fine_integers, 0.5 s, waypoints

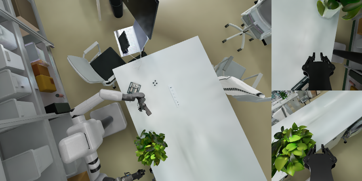R 330 -530 249, 77 -34 -55, -53 -81 -24, 24. L 550 -1 129, -7 -50 -87, -97 -18 18, 24. Camera 518 122 1332, 4 9 -100, 92 -38 0
33003,-52959,24899,25475,-9394,14656,2354,54974,-138,12936,20925,-16527,3648,2354

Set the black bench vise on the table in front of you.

31656,-54977,25765,25384,-9483,14683,2390,55085,7474,11491,19528,-19893,2113,2376
